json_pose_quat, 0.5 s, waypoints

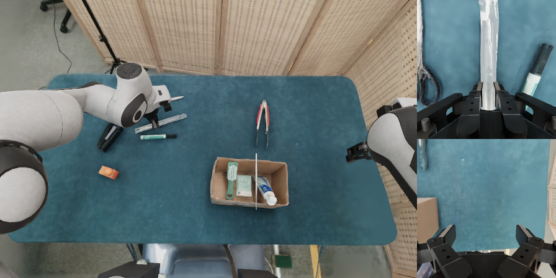R 431 -451 263, -1 0 -100, -1 -100 0, 85. L 621 209 21, 0 0 -100, -91 -42 0, 15. Camera 229 -33 852, 37 2 -93, 6 -100 0
{"right": {"position": [0.431, -0.451, 0.263], "rotation": [0.002, 1.000, -0.004, -0.005], "gripper": 0.085}, "left": {"position": [0.621, 0.209, 0.021], "rotation": [0.002, 0.843, -0.538, 0.000], "gripper": 0.015}}

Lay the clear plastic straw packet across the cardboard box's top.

{"right": {"position": [0.430, -0.450, 0.263], "rotation": [0.001, 1.000, -0.004, -0.006]}, "left": {"position": [0.611, 0.195, 0.087], "rotation": [0.003, 0.856, -0.518, -0.001]}}
